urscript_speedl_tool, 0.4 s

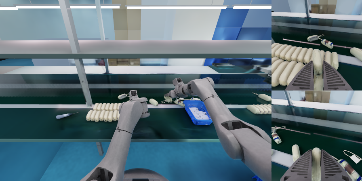R 266 501 777, -21 64 74, 96 0 27, 28. L -38 510 644, -18 60 78, 97 0 22, 29. Base. Camera 603, 0 50 86, 100 0 0

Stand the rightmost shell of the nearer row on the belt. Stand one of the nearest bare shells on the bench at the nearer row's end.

speedl(in_tool([-0.029, -0.121, -0.033, -0.07, -0.03, 0.06]), a=5) # right
rq_move(208) # right
speedl(in_tool([0.067, -0.106, 0.079, 0.02, 0.00, -0.02]), a=5) # left
rq_move(203) # left
set_base([0.000, 0.000, 0.000])
